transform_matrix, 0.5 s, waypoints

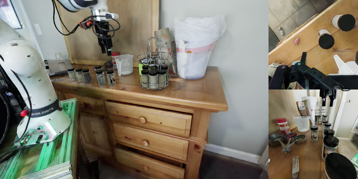R 322 184 188, 0 0 -100, -20 98 0, 87. Camera 227 -597 354, 26 85 -46, 94 -33 -9
matrix: -0.980 -0.199 -0.005 0.322 -0.199 0.980 0.004 0.184 0.004 0.004 -1.000 0.188; gripper: 0.087

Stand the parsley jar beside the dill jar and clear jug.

done
